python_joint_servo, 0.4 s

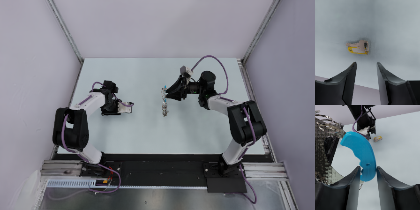R joints 18 99 53 46 -71 11, 323 -25 216, 0 100 -1, 98 -1 -18, 27. L joints -7 91 56 -42 -2 83, 313 306 54, 23 -1 -97, -97 0 -23, 34. Camera -192 11 952, 52 2 -85, 1 -100 -1
right.servo_j([0.312, 1.720, 0.929, 0.806, -1.242, 0.199])
right.gripper.move(0.027)
left.servo_j([-0.130, 1.597, 0.975, -0.729, -0.035, 1.446])
left.gripper.move(0.034)

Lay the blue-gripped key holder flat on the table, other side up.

right.gripper.move(0.000)
left.servo_j([-0.134, 1.568, 1.006, -0.775, -0.048, 1.445])
